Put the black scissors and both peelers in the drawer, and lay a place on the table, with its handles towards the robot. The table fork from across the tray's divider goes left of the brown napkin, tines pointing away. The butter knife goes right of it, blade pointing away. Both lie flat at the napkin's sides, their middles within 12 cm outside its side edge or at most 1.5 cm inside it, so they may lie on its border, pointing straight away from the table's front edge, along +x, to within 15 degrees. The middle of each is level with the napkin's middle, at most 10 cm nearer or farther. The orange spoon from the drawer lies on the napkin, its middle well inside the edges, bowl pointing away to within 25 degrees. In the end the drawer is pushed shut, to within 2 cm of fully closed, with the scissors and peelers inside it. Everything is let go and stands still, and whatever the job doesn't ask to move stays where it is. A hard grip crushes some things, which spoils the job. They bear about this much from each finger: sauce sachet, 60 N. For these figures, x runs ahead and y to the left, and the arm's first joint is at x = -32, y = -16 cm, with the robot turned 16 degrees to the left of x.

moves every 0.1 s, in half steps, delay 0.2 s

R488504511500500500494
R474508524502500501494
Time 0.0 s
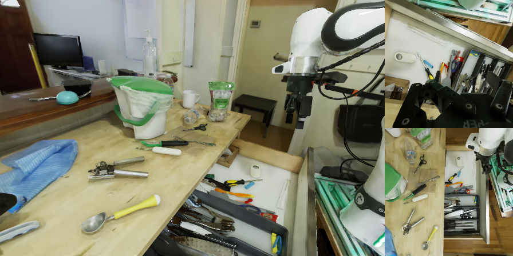C526 R587567388502597476486477404088e685477341

R444518551503498499495
R418524575504496501500
R389532604507492500500
R370540622510490499500
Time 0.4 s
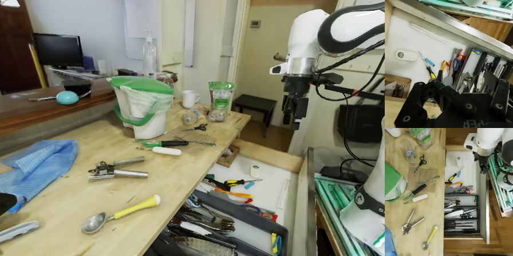C526 R581569393500598479486479403082e677473345

R358544633513486499500
R353548637516484498500
R349548640518484498500
R348548641520482499500
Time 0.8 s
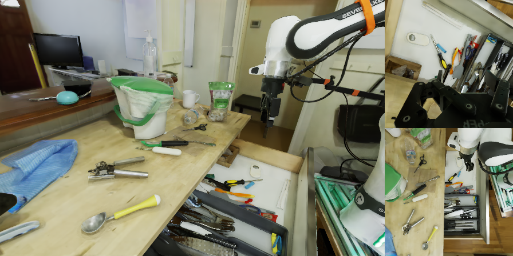C526 R565574408499599485491485402082e658468353

R348546641520484499500
R349546642517484499500
R349550642516488498500
R349552642513490499500
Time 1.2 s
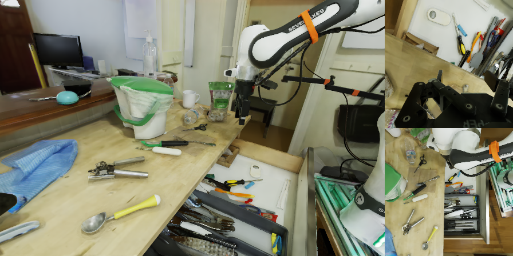C526 R545581426500600494497494400082e632469360

R361558633510492499500
R372562626506494499500
R401556602503494499500
R421546579
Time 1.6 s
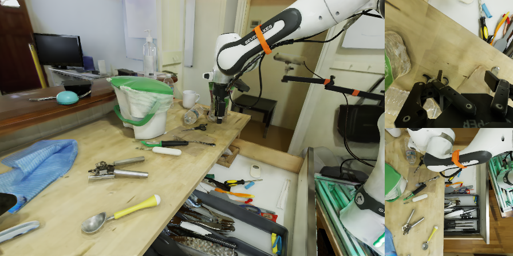C526 R527589443500600499500499400082e609478366

R449526548
R466506525
R479492513
R487488506
